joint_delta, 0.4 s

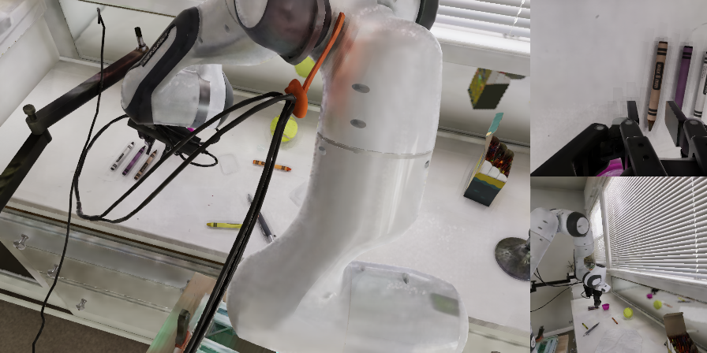R joints 14 32 37 -129 9 165 28, 321 495 39, -15 37 -92, -13 91 39, 30. Camera -219 -1 846, 56 24 -79, 40 -92 0

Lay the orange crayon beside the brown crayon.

R463418495462401420369503
